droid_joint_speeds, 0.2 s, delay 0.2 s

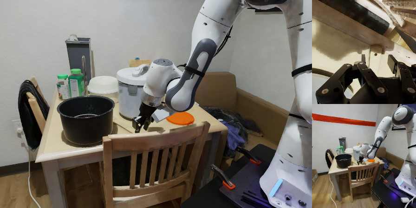R joints 14 23 2 -135 -31 175 37, 538 185 38, 29 4 -96, -13 99 1, 48. Camera -63 650 506, 68 -62 -40, -65 -75 5

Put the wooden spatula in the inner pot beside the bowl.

[0.02, 0.06, -0.03, 0.04, -0.01, 0.02, 0.01, 0.45]
